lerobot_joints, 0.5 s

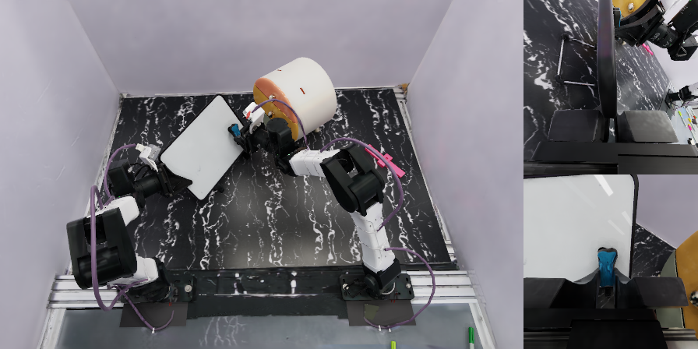R joints 35 125 77 38 -17 -2, 467 87 108, 60 78 -18, 79 -61 0, 20. L joints 18 80 28 16 64 -4, 302 245 102, 62 -74 -26, -51 -63 58, 5. Camera -187 11 955, 51 0 -86, -1 -100 -1
{"right_j1.pos": 35.5, "right_j2.pos": 125.3, "right_j3.pos": 76.6, "right_j4.pos": 38.2, "right_j5.pos": -16.5, "right_j6.pos": -2.0, "right_grip.pos": 23, "left_j1.pos": 18.5, "left_j2.pos": 79.7, "left_j3.pos": 27.8, "left_j4.pos": 15.5, "left_j5.pos": 63.7, "left_j6.pos": -4.3, "left_grip.pos": 5}

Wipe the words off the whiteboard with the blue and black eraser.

{"right_j1.pos": 34.0, "right_j2.pos": 117.3, "right_j3.pos": 69.9, "right_j4.pos": 37.4, "right_j5.pos": -18.5, "right_j6.pos": -2.8, "right_grip.pos": 0, "left_j1.pos": 18.5, "left_j2.pos": 80.0, "left_j3.pos": 27.8, "left_j4.pos": 16.5, "left_j5.pos": 62.5, "left_j6.pos": -4.2, "left_grip.pos": 0}
